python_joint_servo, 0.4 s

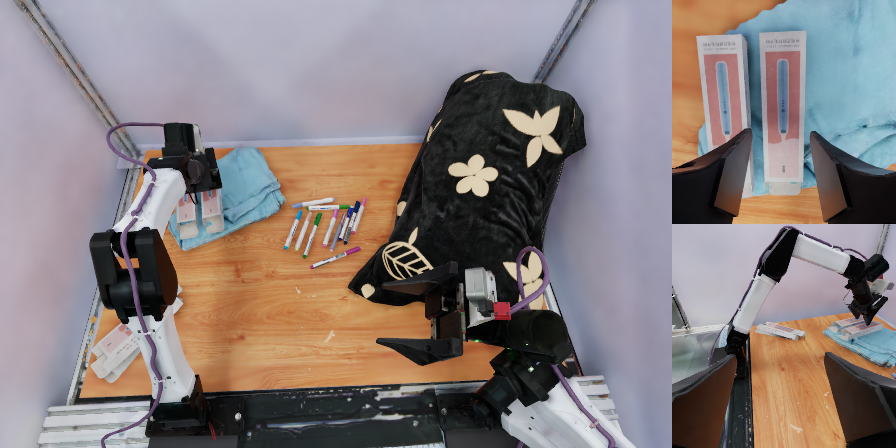R joints 33 33 27 28 -46 15, 127 -69 336, 15 96 24, 99 -15 -1, 81. L joints 3 124 103 -31 -5 -7, 536 346 97, 59 12 -80, 20 -98 0, 58. Camera -34 21 902, 49 -2 -87, -2 -100 1
right.servo_j([0.575, 0.583, 0.463, 0.482, -0.805, 0.270])
right.gripper.move(0.081)
left.servo_j([0.055, 2.166, 1.803, -0.549, -0.090, -0.116])
left.gripper.move(0.058)

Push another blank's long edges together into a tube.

right.gripper.move(0.082)
left.servo_j([0.121, 1.861, 1.610, -0.735, 0.030, 0.119])
left.gripper.move(0.088)
